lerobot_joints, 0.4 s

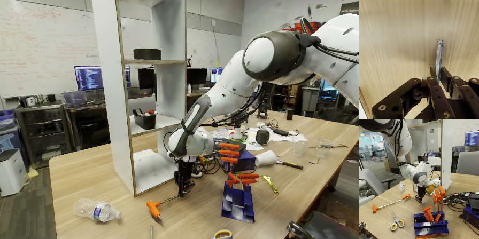R joints -8 51 8 -101 8 149 -99, 626 37 29, -4 19 -98, -100 1 4, 9. Camera 80 429 587, 78 -55 -29, -58 -82 -1
{"j1.pos": -7.5, "j2.pos": 51.2, "j3.pos": 8.5, "j4.pos": -100.8, "j5.pos": 8.4, "j6.pos": 149.4, "j7.pos": -99.3, "grip.pos": 11}

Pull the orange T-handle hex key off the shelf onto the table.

{"j1.pos": -8.6, "j2.pos": 54.5, "j3.pos": 9.2, "j4.pos": -97.0, "j5.pos": 8.3, "j6.pos": 150.3, "j7.pos": -101.6, "grip.pos": 0}
